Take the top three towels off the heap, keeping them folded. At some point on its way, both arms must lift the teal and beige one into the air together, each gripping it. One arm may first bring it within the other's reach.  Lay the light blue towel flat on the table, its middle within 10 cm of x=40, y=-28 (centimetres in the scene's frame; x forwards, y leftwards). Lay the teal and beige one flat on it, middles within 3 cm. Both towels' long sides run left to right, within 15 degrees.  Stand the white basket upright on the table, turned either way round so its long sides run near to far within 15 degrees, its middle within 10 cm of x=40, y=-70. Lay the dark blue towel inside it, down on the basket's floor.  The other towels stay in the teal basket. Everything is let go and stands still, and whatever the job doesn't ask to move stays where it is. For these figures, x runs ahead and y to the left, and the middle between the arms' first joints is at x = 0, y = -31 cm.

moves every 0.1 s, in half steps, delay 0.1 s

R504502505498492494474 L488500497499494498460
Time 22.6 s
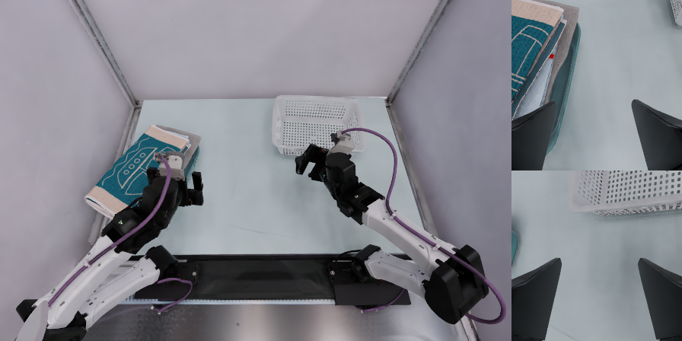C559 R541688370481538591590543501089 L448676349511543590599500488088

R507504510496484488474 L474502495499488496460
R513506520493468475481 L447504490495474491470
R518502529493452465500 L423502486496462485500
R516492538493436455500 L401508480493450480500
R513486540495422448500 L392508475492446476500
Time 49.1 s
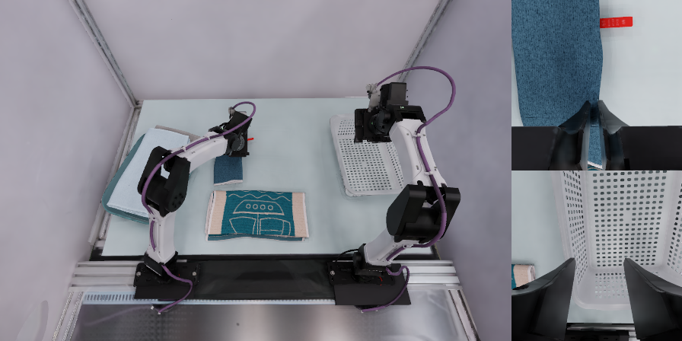C559 R587684388500584555600501499056 L484722403507582556600496495009

L541500544522486506492
L531482544524486502492
L522474539522488499492
L513474533519490498492
L510472530518492497492
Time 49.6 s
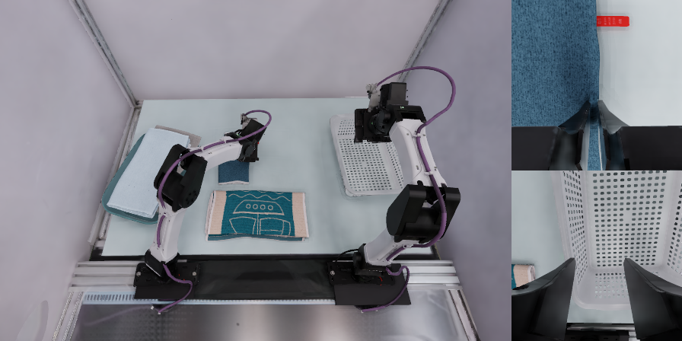C559 R587684388500584555600501499056 L490729404501581558600502496009

L510472530518492497492
L509472528518492497492
L509472528516492498492
L508474524513492497492
L507478520512494499492
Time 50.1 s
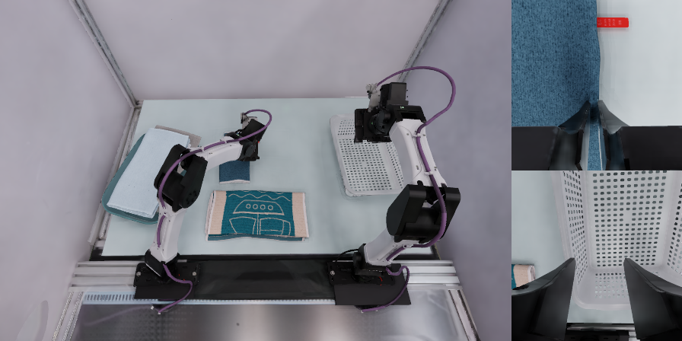C559 R587684388500584555600501499056 L490727406500579561600501498009

L504486512507498500492
L501496504
hold
hold
hold
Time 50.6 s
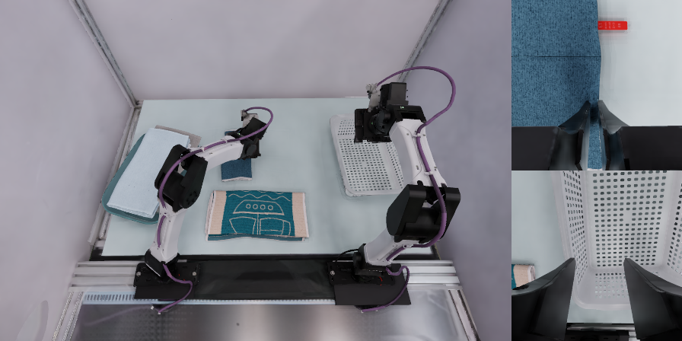C559 R587684388500584555600501499056 L491725408499576565600501501009

L499500498500500500520
L499500498500500500520
L499500498500500500518
hold
L498502497
L498500497
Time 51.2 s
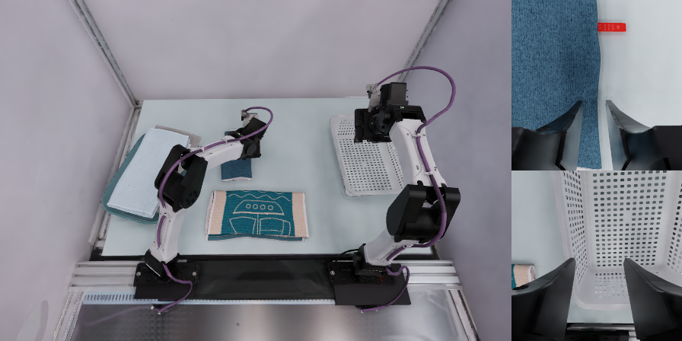C559 R587684388500584555600501499056 L491725408499576565600500501028

L498502497
L498482497
L498462497
L490426490497498500500
L482390486497494500500
L452376464499484498500
